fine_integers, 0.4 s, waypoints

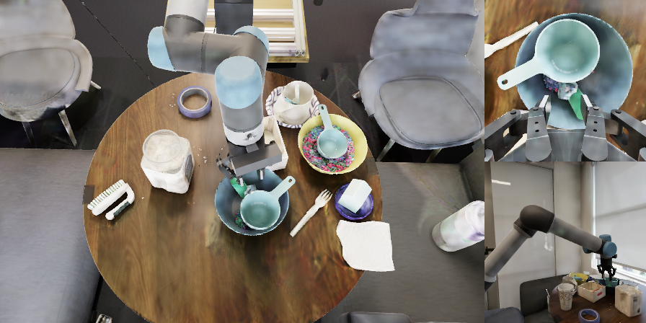R 786 53 106, 16 10 -98, 34 -94 -4, 38. Camera 1110 33 815, -45 0 -89, -1 100 1
78562,5343,10592,-30172,-5268,-2613,3806

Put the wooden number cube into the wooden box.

79560,5159,9504,-29783,-5293,-2654,3796
